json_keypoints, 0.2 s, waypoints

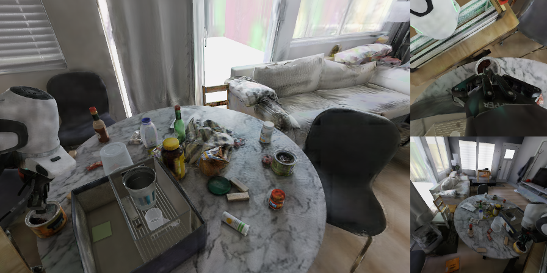R 249 52 90, -31 15 -94, 52 85 -3, 12. Camera 238 -521 584, 66 47 -59, 58 -82 0
{"arm": {"points": [286.0, 34.0, 203.1, 241.0, 38.0, 90.8, 257.6, 65.4, 89.7]}}

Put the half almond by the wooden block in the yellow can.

{"arm": {"points": [283.8, 34.7, 206.2, 243.6, 47.2, 93.4, 254.1, 64.6, 93.4]}}
